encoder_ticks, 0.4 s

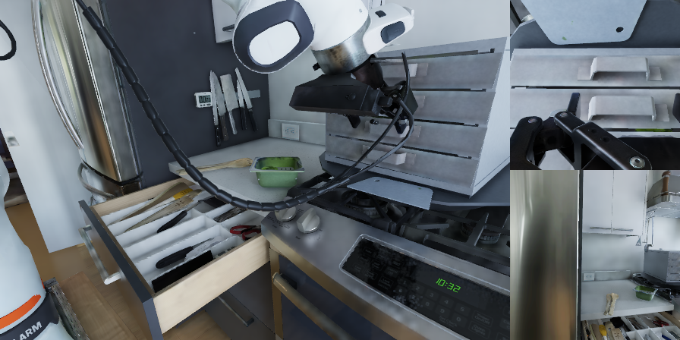R joints -9 -2 -20 -125 38 158 -51, 590 -313 228, 63 -10 -77, 16 99 0, 88. Camera 60 -500 339, 66 67 -33, 69 -72 -7
1949,2025,1818,625,2476,3848,1470,88

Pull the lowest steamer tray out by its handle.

1960,2096,1823,624,2563,3882,1392,88
